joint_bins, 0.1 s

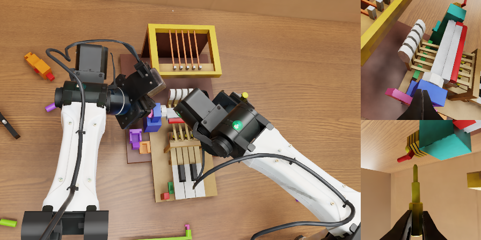R joints 43 108 92 -69 57 -99, 372 -101 217, 62 -57 -54, 67 75 -2, 13. L joints -3 102 76 -44 48 49, 377 101 167, 17 -76 -62, -90 -38 22, 0. Camera 140 206 860, 27 -23 -93, -6 -97 23

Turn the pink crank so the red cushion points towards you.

128 128 128 128 128 128 0 128 128 128 128 128 128 0
